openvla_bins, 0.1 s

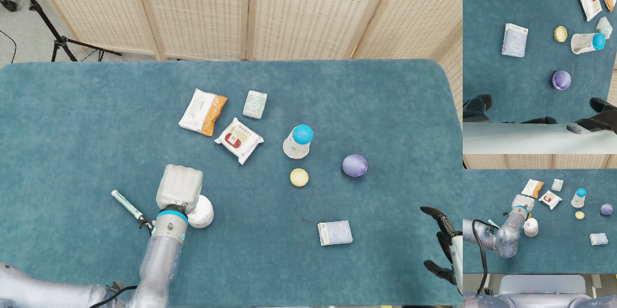R 362 156 616, -39 -13 91, -22 -95 -23, 102, tips -19 75 129, -32 165 125, -32 79 85, -47 75 74, -63 69 70. L -94 96 751, 0 37 93, 35 -87 35, 27, tips 0 97 111, 19 124 138, 27 74 102, 42 71 88, 56 65 74. Camera 846, 0 -37 -93

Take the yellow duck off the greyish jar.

128 128 128 128 128 128 255 128 128 128 128 128 128 128 128 128 128 128 128 128 128 128 125 123 129 127 131 132 0 128 128 128 128 128 128 128 128 128 128 128 128 128 128 128
